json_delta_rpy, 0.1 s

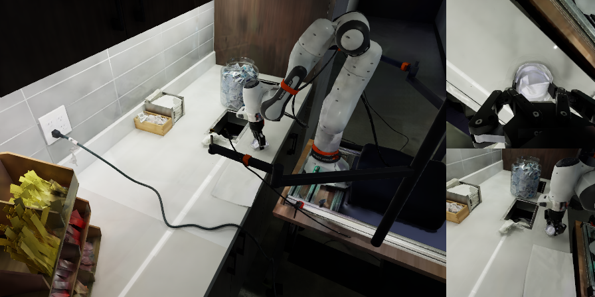R 301 37 9, -14 -14 -98, -69 72 0, 66. Camera -102 1189 928, 37 -70 -62, -88 -48 2

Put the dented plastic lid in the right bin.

{"arm": {"position": {"x": -0.3, "y": -6.4, "z": 18.6}, "rotation": {"roll": 0.0, "pitch": -0.2, "yaw": 0.0}, "grip": 0.29}}
